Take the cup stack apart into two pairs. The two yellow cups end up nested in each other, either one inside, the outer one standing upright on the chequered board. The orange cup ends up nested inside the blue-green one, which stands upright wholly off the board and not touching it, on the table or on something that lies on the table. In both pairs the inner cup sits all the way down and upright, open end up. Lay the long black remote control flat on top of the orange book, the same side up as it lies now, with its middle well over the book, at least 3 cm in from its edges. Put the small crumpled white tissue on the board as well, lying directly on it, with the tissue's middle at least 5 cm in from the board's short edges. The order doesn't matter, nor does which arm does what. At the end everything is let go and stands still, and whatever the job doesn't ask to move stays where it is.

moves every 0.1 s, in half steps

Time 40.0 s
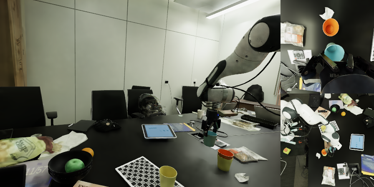C508 R618595455500600499410500457078e612465357

R490582520
R495566514
R497540508
R499526504
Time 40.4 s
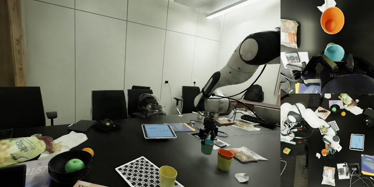C508 R617607457500600499410500457078e611473363

R499510504
hold
hold
hold
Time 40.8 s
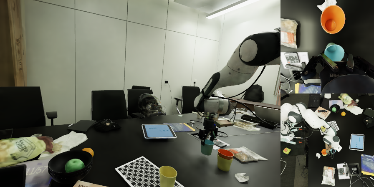C508 R617608458500600500410499457078e611473363

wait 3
R500510500
R500520500
R502530501
R500530503
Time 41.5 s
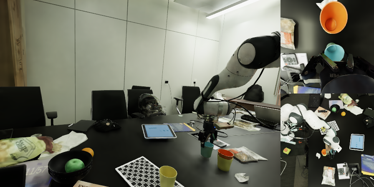C508 R617613457499600499410499457078e611476365

R500522503
R500516503
R500508503501500498514
R500504500501500498510
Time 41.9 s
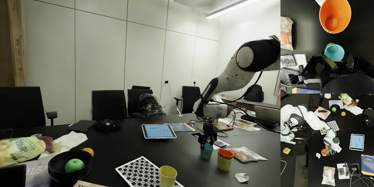C508 R617616458500600499410499457080e611478366

R500500500500500500510
R501500498500500500505
hold
hold
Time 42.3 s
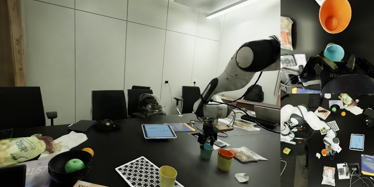C508 R617616458500600500410499457088e611477366

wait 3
R502486497
R504474495
R519454467
R533446442
